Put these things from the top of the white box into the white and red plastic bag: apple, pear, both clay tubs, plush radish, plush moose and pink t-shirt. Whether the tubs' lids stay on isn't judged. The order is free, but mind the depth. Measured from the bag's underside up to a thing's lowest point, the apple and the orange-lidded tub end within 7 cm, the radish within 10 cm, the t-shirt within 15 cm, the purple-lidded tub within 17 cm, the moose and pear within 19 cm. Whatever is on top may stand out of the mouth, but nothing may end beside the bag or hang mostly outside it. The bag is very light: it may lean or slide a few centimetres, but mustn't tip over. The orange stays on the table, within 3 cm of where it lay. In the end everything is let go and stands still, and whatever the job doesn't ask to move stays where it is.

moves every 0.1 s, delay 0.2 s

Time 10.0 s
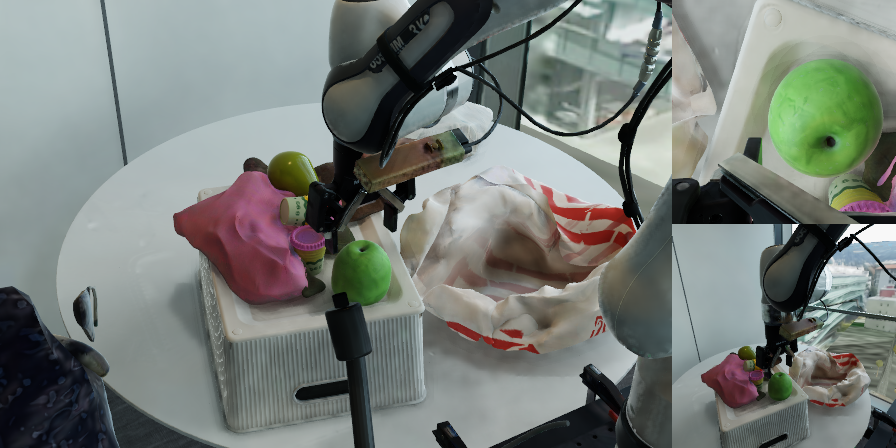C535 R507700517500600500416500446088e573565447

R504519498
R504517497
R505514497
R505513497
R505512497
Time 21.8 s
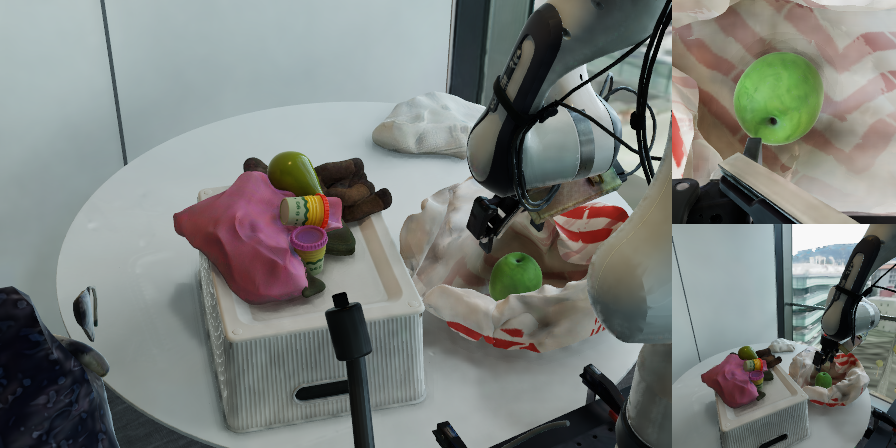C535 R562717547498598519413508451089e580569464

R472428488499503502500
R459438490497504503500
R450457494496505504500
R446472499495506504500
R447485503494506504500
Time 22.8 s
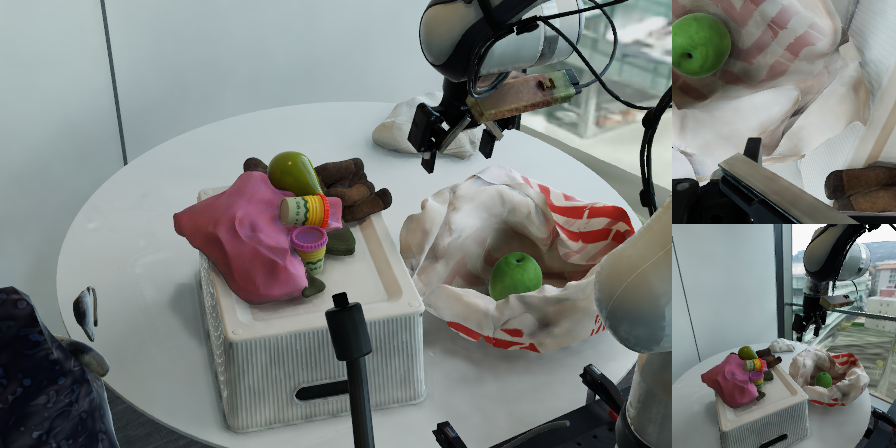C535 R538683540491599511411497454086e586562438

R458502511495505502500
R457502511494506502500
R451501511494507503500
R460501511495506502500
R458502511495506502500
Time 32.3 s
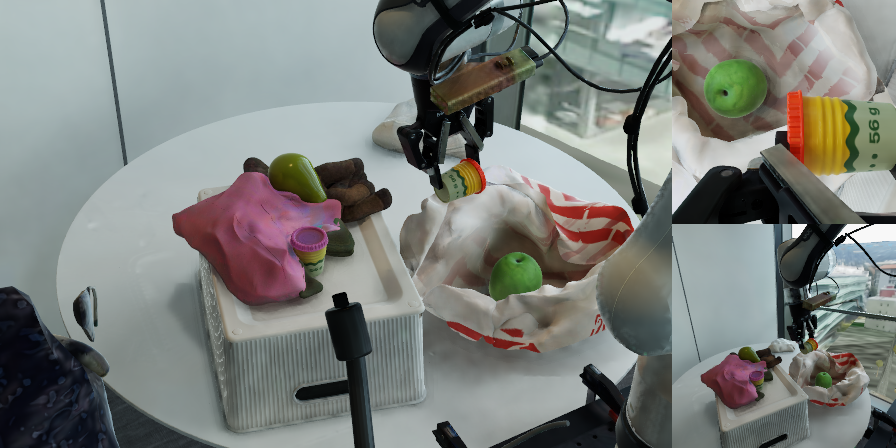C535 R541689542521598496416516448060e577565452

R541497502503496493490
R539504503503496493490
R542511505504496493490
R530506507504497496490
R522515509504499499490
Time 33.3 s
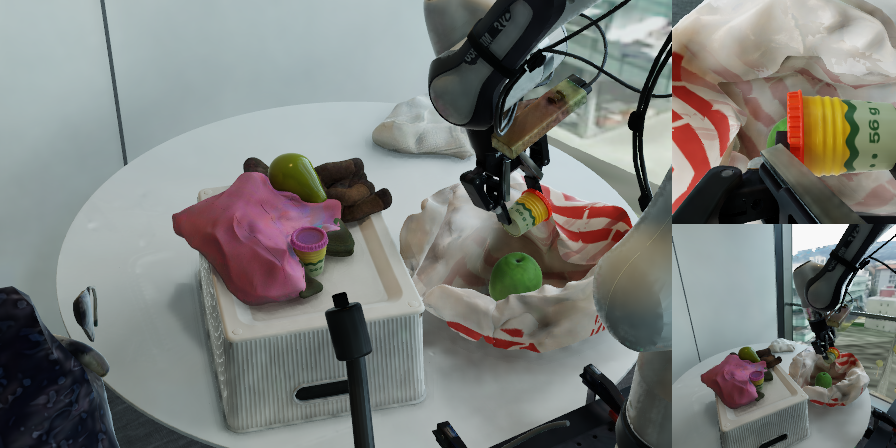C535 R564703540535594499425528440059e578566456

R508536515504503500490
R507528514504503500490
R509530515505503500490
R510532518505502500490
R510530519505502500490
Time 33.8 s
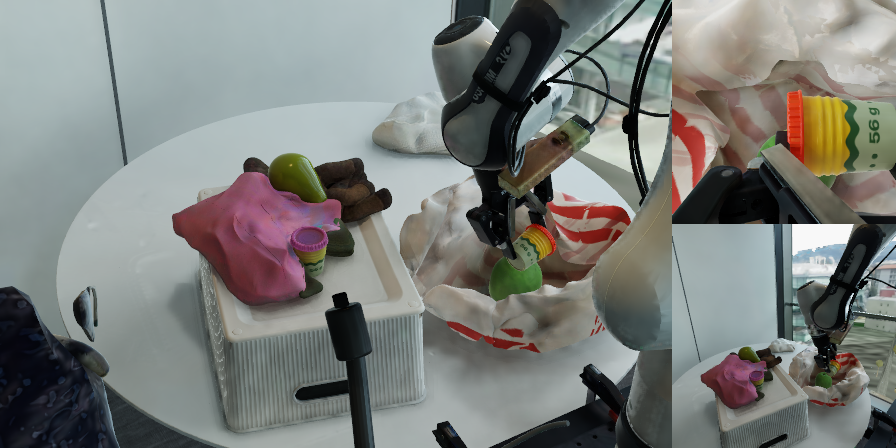C535 R567717540535594498425527439059e575570466

R513533521505502499490
R516534525505502499490
R518533529505502499490
R518529530505503499490
R516524529505503499490
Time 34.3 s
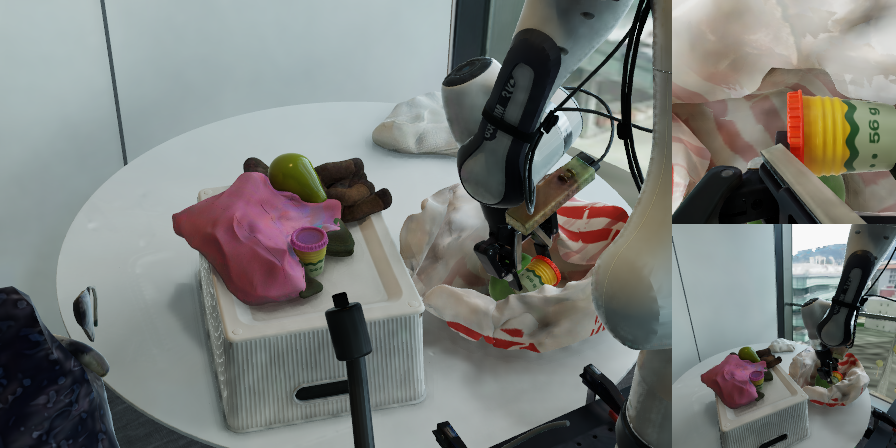C535 R571732541535594499425527439059e572576476

R511513527505502499490
R509509525505502499490
R508505524505502499490
R508504524505502499490
R508504523505501499490
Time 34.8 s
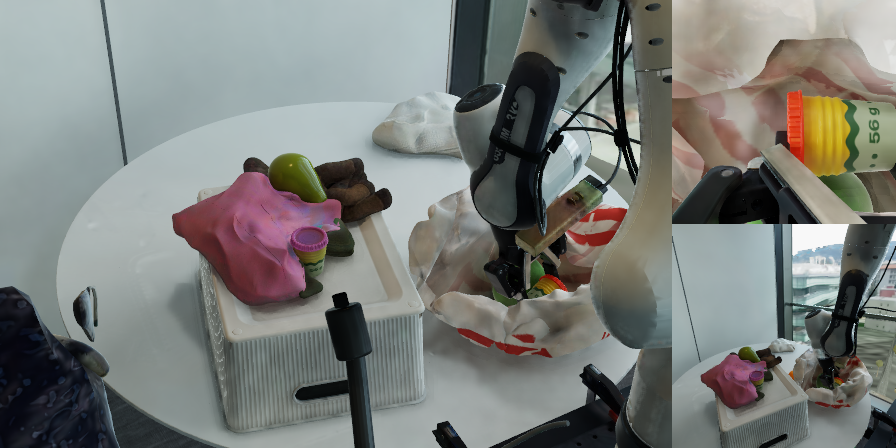C535 R575741543535594498425527440059e570583484

R508503523505501499490
R508502522505501499490
R508502522505502499490
R508501522505502499490
R506499522505502500490
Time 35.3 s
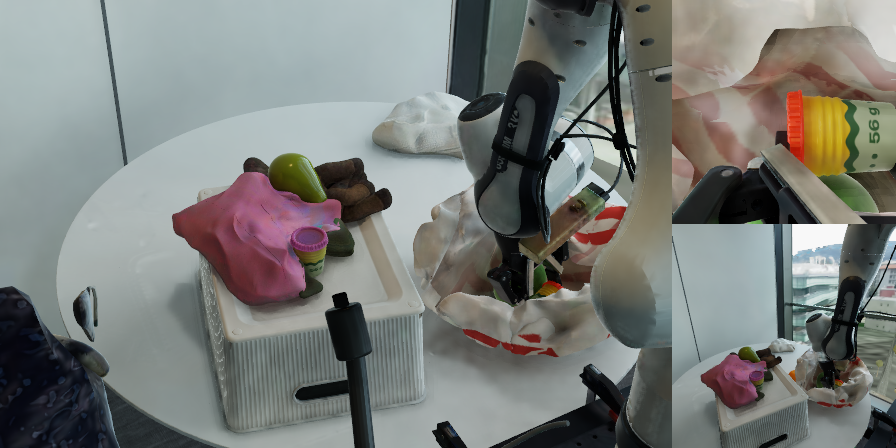C535 R577746545535594498425526439059e570586487

R505496521505502500518
R504494520505502499518
R503493519505501499518
R503492519505501499511
R503492518505501499500
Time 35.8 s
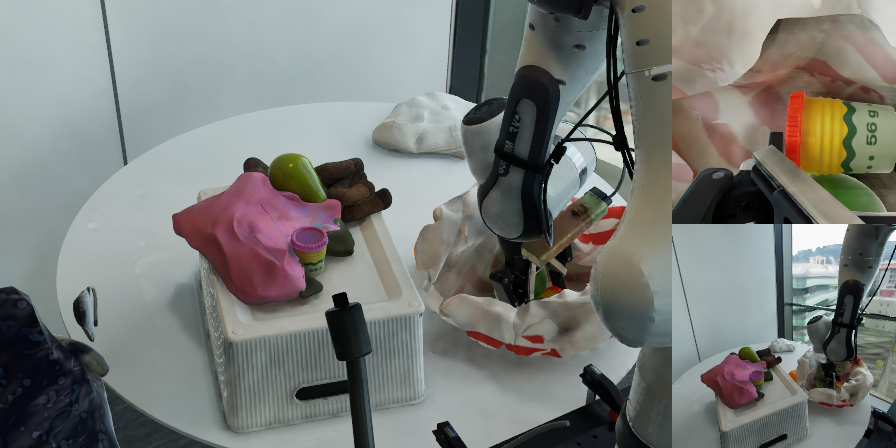C535 R578748546534594498425526440070e570587489

R503493515504501499500
R501495510503501499500
R500497504
hold
hold
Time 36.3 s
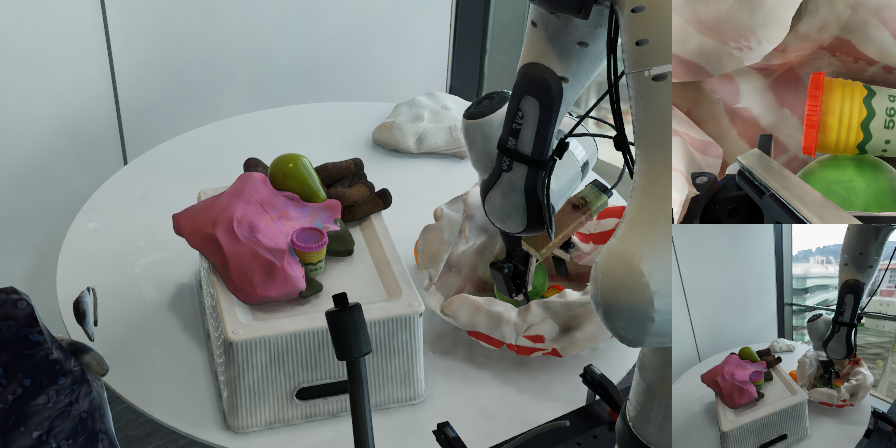C535 R579746550535594501424529442077e570587489

hold
hold
hold
hold
hold
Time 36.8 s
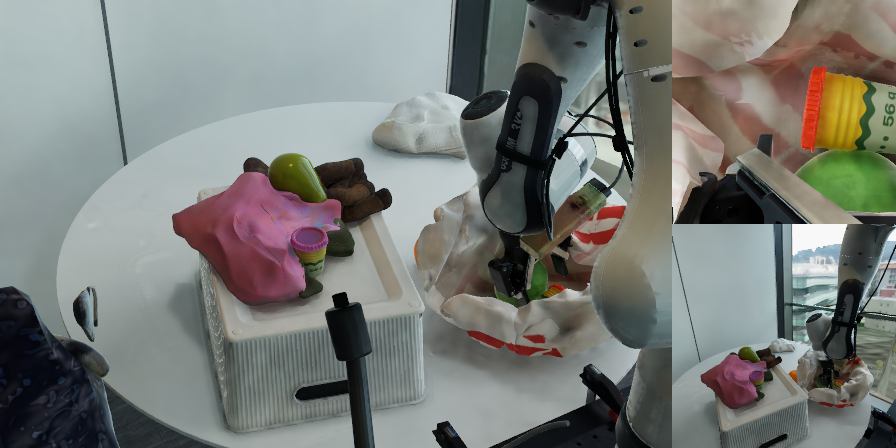C535 R579746551536593502424530442077e569587489

hold
hold
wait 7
R489479494
R479459489
R471439483
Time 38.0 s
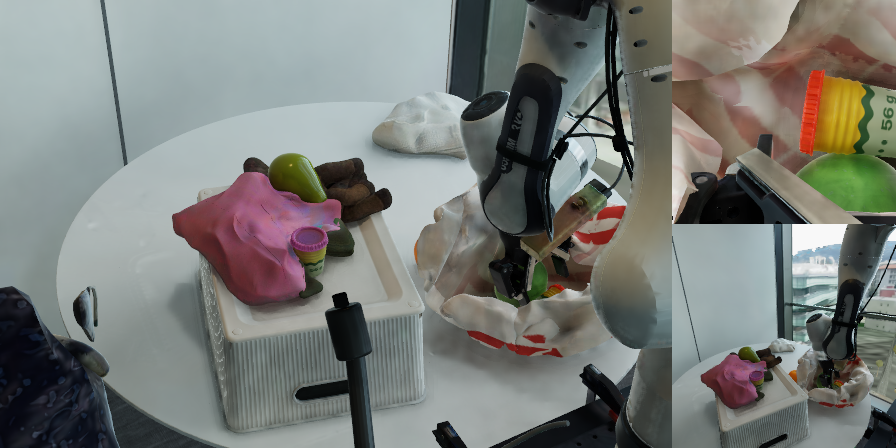C535 R579746550536593502424530442077e569586488

R467425478
R472417478
R479414479
R486414482
R489415484497499501500
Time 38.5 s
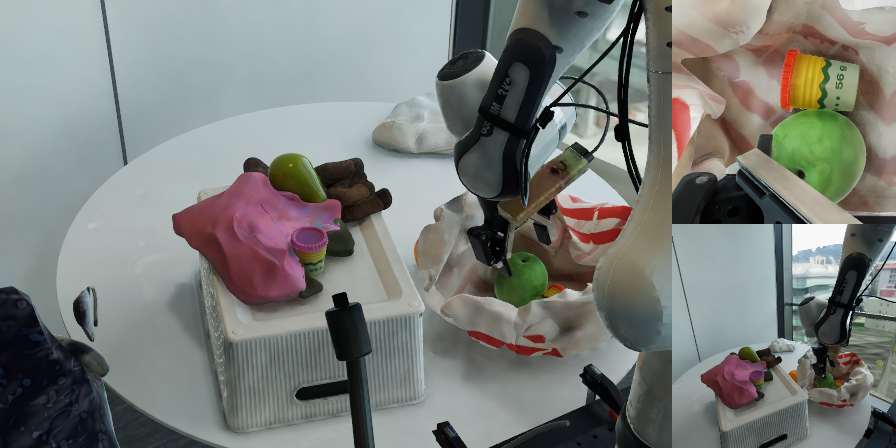C535 R569726548536593504424532443077e572576474

R483419487497498501500
R475423490497498501500
R464438495496494505500
R456451502496490509500
R453468508495487513500
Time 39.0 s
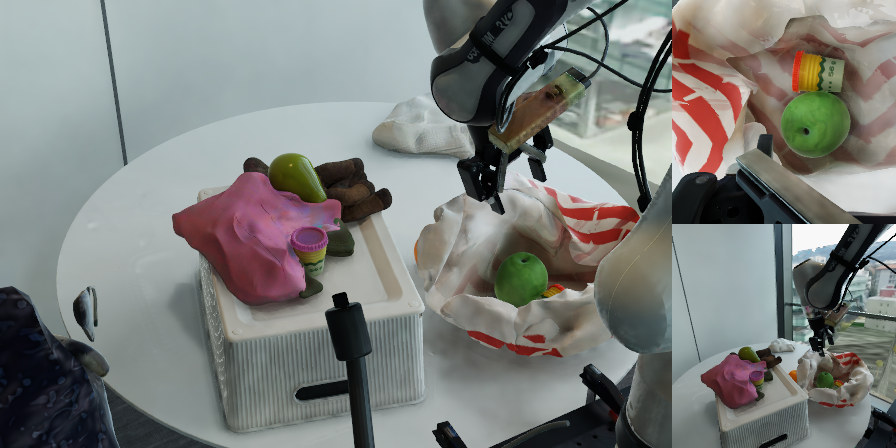C535 R563697545535593504423531444077e579566455

R453479512494485515500
R460488512494486513500
R458493515496486513505
R453496517497486513505
R448499519497486514500
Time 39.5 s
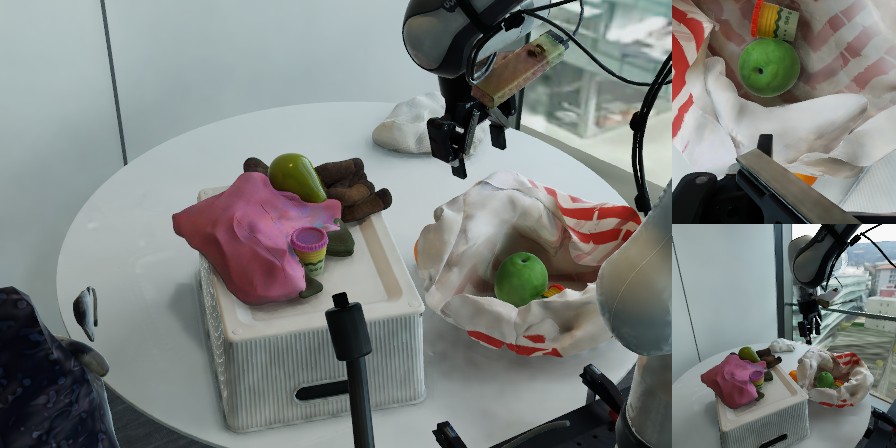C535 R548686547520598504428518433078e580564449

R459501517497489510500
R458501519497489510500
R454501520497488511500
R447501522497486513500
R458501519498489510500
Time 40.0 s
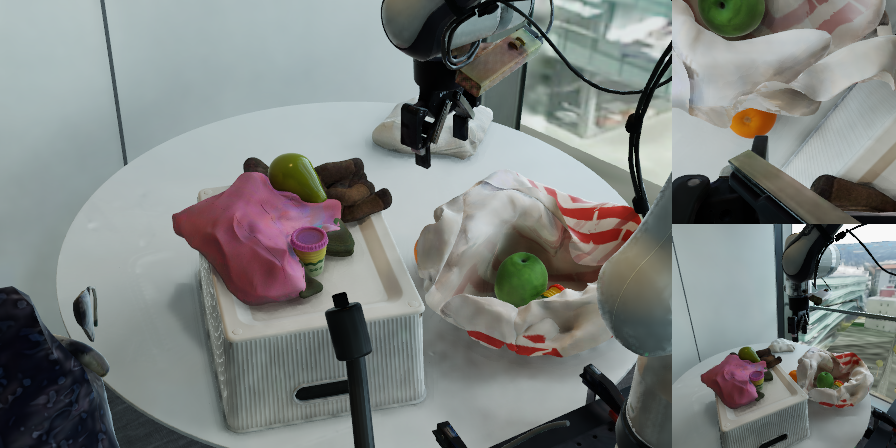C535 R536685550507600504434508425082e578565452

R457501520498489511500
R453501520498488512500
R447500522497486514500
R457501519498489511500
R456502520498489511505
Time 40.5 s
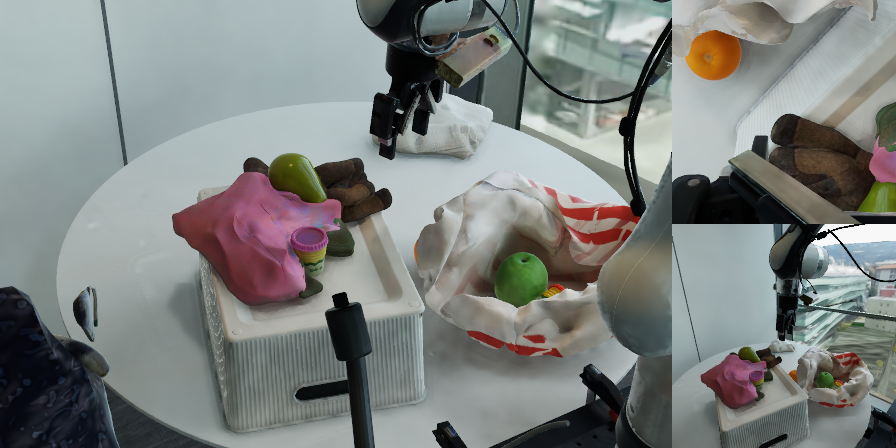C535 R520685555492600502444497417082e574567457

R454502521498488512505
R451500522498487513500
R459500520498489511500
R463501519498490510500
R467501516498491510500
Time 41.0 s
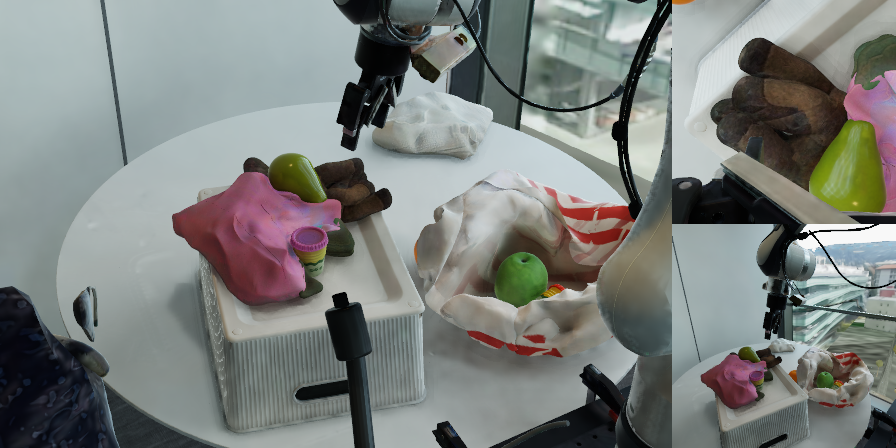C535 R506684559480598499455490411087e570570464

R469500514497491509500
R472499512497492508500
R475499511497492508500
R477498509497493507500
R480499508498494507500
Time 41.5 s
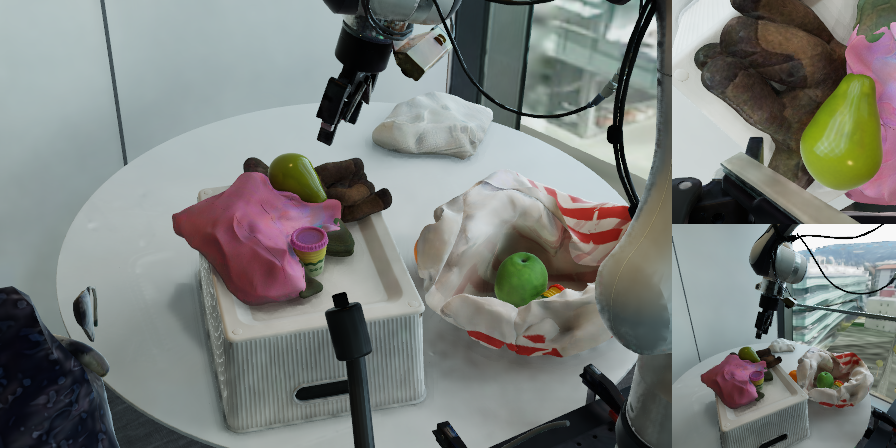C535 R497685563472596497462486408087e567573469

R481498508498494506500
R481498507498494506500
R481498507497494506500
R484499506497495506500
R487499505497496505500
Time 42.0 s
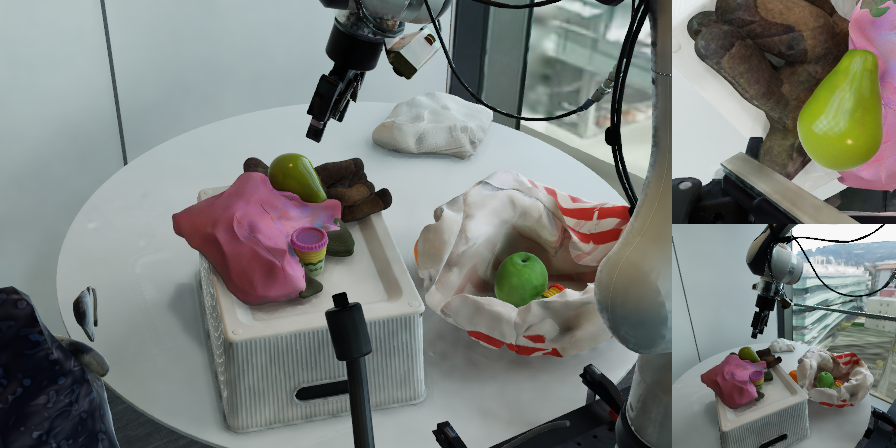C535 R493685565469595496466485407087e566575471

R490499504498496504500
R491498503498496504500
R491498503498496504500
R491498503498496504500
R493498504498497503500
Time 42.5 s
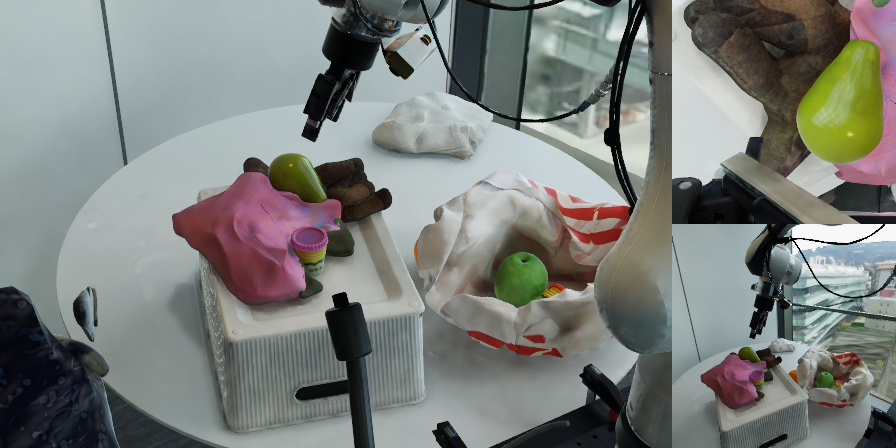C535 R491685565467594495468484407087e566576472

R495500503
R497500502
hold
hold
hold
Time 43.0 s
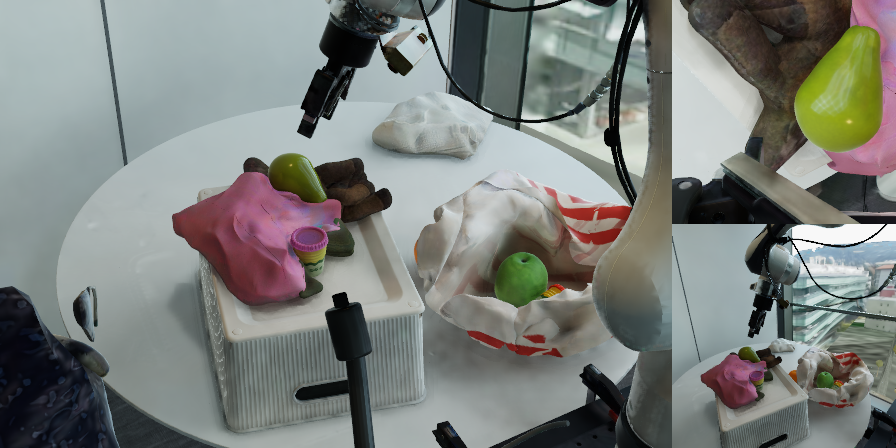C535 R489684566465593492471481406087e566577475

hold
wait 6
R495512494500494500500
R488525489500487500500
R487526489500487500500
R485533491500488500500
